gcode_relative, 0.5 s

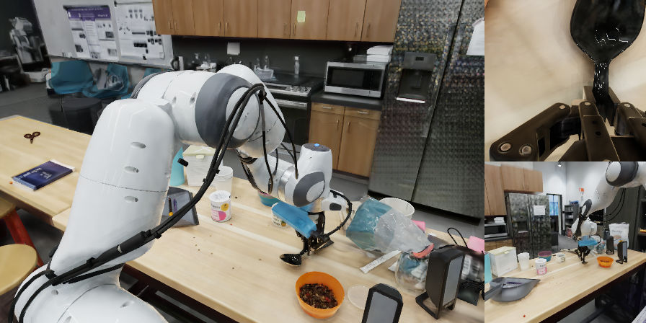R 589 -137 20, 0 0 -100, 48 88 0, 16. Camera -152 -312 679, 80 42 -43, 45 -89 -3

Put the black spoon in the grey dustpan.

G91 G1 X0.0 Y0.0 Z0.0 A0.0 B0.0 C0.0 S0.1
